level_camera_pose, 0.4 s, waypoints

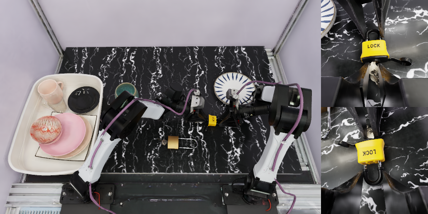R 254 939 489, -89 44 7, 19 24 95, 32. L 178 933 500, 95 25 -17, -19 3 -98, 18. Camera 962, -2 86 51, 100 2 0
R564735372411544507519524595032 L544733375595525483481503402018

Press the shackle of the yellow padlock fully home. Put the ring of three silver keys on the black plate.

R560734370409541502517534593000 L544733375595525483481503402000
